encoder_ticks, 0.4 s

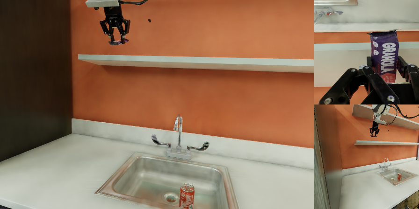R joints -6 8 13 -73 -4 103 3, 671 62 681, 38 1 -92, -4 100 0, 43. Camera -78 -356 519, 95 27 -15, 28 -96 5
1982,2134,2201,1223,1998,3221,2081,43

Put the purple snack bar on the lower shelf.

2026,2347,2204,1519,1945,3135,2098,4
